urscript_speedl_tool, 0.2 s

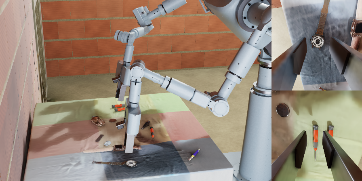R -82 787 1868, -20 98 -8, -36 0 93, 30. L -28 777 1352, -11 99 -1, -10 0 100, 44. Camera 865, 0 37 93, 100 0 0

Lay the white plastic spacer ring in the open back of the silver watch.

halt
